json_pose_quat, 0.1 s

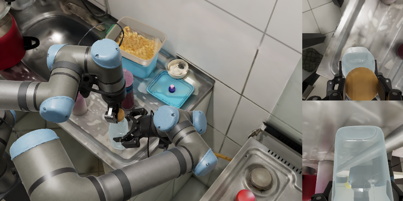R 379 -55 191, -44 74 -50, -86 -51 0, 77. L 381 -58 301, 0 1 -100, 87 50 1, 48. Camera -10 -562 1355, 40 36 -84, 67 -74 0
{"right": {"position": [0.379, -0.055, 0.191], "rotation": [0.248, -0.754, 0.428, 0.433], "gripper": 0.077}, "left": {"position": [0.381, -0.058, 0.301], "rotation": [0.000, 0.500, 0.866, 0.003], "gripper": 0.048}}

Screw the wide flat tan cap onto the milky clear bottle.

{"right": {"gripper": 0.036}, "left": {"position": [0.381, -0.058, 0.296], "rotation": [0.000, 0.499, 0.866, 0.003], "gripper": 0.008}}
